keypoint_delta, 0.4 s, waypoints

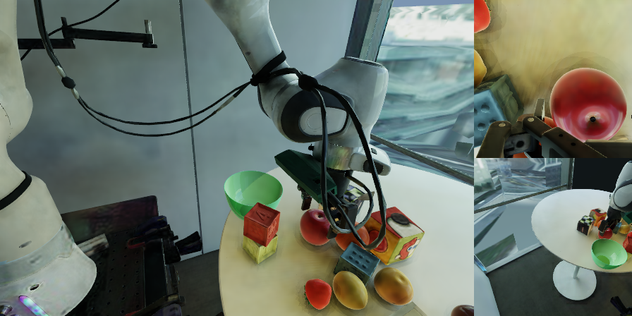R 192 379 382, -3 100 0, -36 -1 93, 87. Camera 429, 1 48 87, 100 -2 0

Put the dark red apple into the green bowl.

R500507500508499495504501503
